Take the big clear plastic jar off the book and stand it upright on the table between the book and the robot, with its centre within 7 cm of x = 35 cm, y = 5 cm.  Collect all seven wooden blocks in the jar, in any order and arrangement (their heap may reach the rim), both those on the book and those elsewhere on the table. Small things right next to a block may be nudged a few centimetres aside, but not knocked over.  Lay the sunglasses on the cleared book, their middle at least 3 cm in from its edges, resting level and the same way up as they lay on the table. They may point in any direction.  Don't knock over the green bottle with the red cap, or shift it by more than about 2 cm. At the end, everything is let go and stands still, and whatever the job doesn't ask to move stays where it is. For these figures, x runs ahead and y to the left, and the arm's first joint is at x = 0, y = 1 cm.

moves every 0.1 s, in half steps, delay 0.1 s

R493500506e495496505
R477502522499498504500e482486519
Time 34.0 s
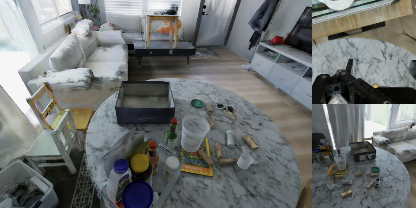C537 R591566289512597480410502456087e670487222

R452506549497498511500e461470543
R424512585496496517500e435454572
R400520620494496524500e408442603
R386534654492496527500e384438632
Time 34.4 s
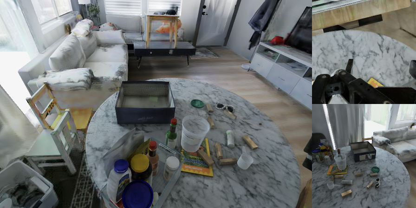C537 R585567295507598481411497455087e667484226

R381552684493498529500e364442657
R387574709496500526500e354454676
R399594725499504523500e351474689
R417610731503504520500e356494692
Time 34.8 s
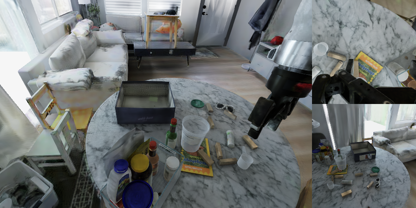C537 R569576323490598482413483454087e650477247

R436620726506504517500e367514685
R458622712509504512500e381530669
R474614686510504508500e401540648
R486594650510504506500e424540618
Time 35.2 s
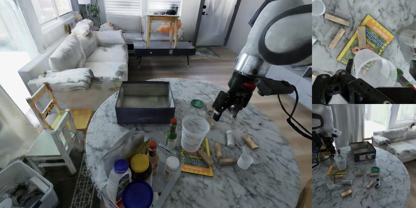C537 R563592350484598487412479456087e636477267

R488564608507502504500e448532583
R488532567e469522549
R487508538
R489494521
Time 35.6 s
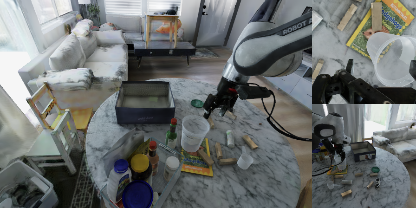C537 R563603364483598490412480457087e627482280

R489490515
R491492513
R494496510
R497500505
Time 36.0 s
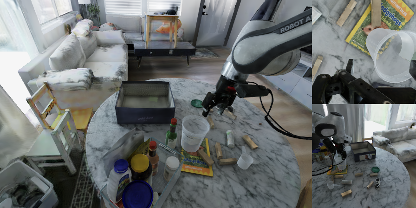C537 R562602366482598491412480457087e627482280

hold
hold
hold
hold
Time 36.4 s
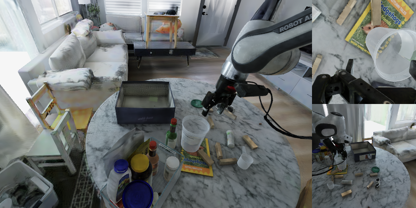C537 R562602366481598491412479456087e627482281

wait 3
R498514507
R494530516
R491542515
R491548513
